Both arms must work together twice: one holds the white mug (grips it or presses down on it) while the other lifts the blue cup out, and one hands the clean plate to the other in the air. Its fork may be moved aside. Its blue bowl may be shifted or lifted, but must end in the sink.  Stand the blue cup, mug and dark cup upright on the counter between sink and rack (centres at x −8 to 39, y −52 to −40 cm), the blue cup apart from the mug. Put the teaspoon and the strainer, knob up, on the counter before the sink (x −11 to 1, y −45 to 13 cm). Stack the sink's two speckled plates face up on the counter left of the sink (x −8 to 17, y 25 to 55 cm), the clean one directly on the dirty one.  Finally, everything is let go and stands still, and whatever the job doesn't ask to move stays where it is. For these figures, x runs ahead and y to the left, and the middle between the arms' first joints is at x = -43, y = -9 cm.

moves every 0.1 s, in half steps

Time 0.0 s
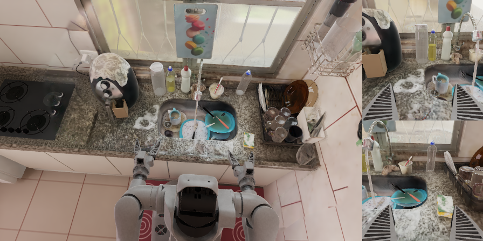C561 R590787360508539592600499492119e556731203 L459778375508532594600500492119e444732211

L503506508498504500500
L505510516496508498500
L515518535490516497488
L520524551488522497488
L525524562488528495485
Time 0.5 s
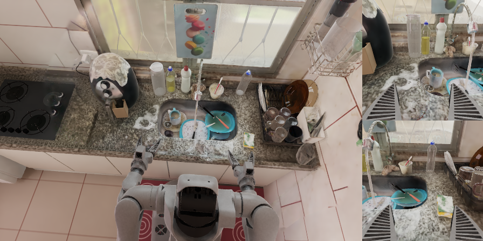C561 R590787360508539592600499492119e556731203 L461785381520540589598497479104e437743221

L523528566486528495491
L523528568486528497486
L523526568486528497491
L519526567486526499486
L519524567488524501491
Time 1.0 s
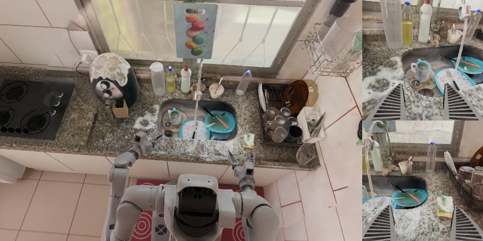C561 R590787360508539592600499492119e556731203 L467794395542552575590489458079e421761251

L521526565488520503487
L523528564488516505492e445496621
L523526562491512509487e455490616
L519528563491510513491
L523526562493508513487
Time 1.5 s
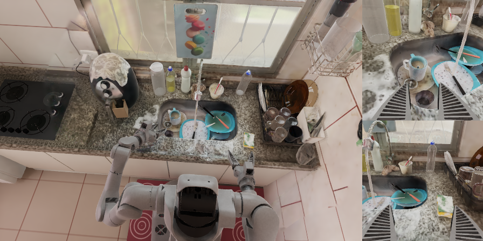C561 R590787360508539592600499492119e556731203 L475804409547562563585488448056e411761280

L521524565495504514492
L521524565495502516488
L519518561495502514492
L508506546497502508500e495482567
L503504538499500508492e492480553
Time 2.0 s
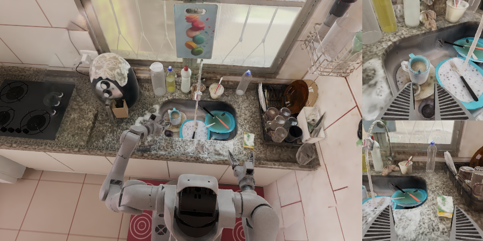C561 R590787360508539592600499492119e556731203 L480811420542570558584494446039e412760300

L509512533499502508492
L510508529498502506500
L506504528498500506500
L502504524
L501500516e493486519
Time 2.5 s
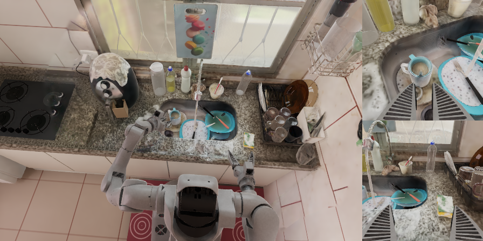C561 R590787360508539592600499492119e556731203 L483814426540573556584497445033e413758309

L501502512500500502500e491482517
L499502512
L503502514500500504500
L505502512
L503502512498500502500e494482521
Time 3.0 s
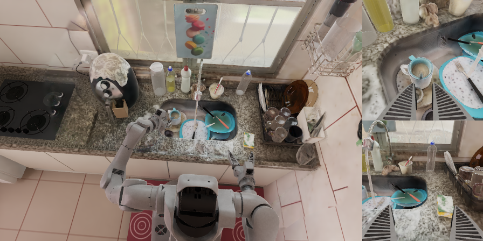C561 R590787360508539592600499492119e556731203 L484815427538574555583498445033e412756313

L501504512e492478521
L495496512
L498496506
hold
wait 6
L502506506498502502495
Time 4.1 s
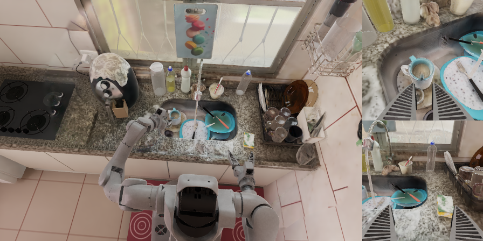C561 R590787360508539592600499492119e556731203 L485816429538575554583498445032e411753316

L505514512496500504495
L508524525492500507494
L515534533491500509500e523478564
L513530537494498504500e518476557
L509524539498498502500
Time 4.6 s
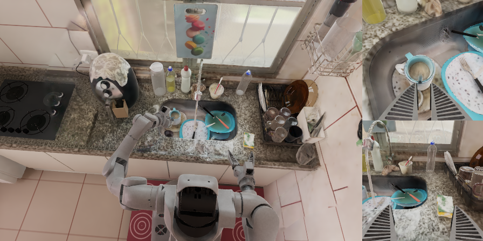C561 R590787360508539592600499492119e556731203 L488824434534580549583498444025e415750326

L506522530
L508514521
L503508512
L500502506e496492506
L498498502500500500494e496492504
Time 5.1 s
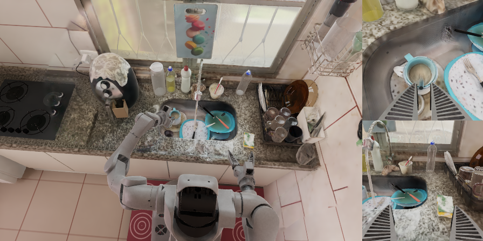C561 R590787360508539592600499492119e556731203 L490827437534580549583498444024e417749329

L494496504500498500494
L496498502500498500488
L500500500500500502490
L498502500500500502492
L500500500500500500495
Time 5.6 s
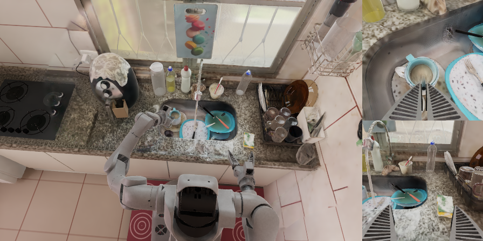C561 R590787360508539592600499492119e556731203 L489827437534580549583498445007e417749330

L500500500500500500495
L500500500500500500495
L500500500500500500504
L498488498
L498476496
L500444494
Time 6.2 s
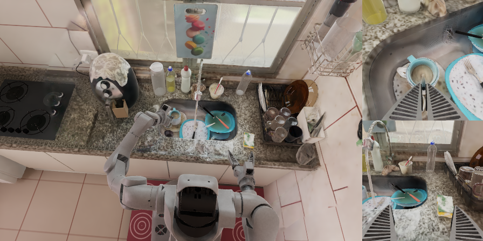C561 R590787360508539592600499492119e556731203 L488824437533581549584499445007e416748329

L499418490e485472509
L501406488506502498500e476472500
L487404493510500497500
L491434489508500495500
L493464487506500496500
